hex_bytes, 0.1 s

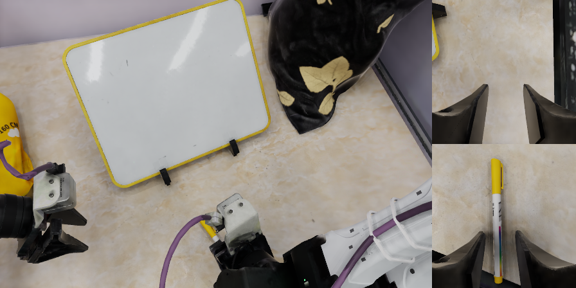R 30 695 243, -45 59 67, 82 -3 57, 35. L -211 599 245, 80 58 17, 22 -1 -98, 40. Camera 717, 0 82 57, 100 0 0

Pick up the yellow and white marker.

80080080080080080099E7E78098048027EA7F88B2
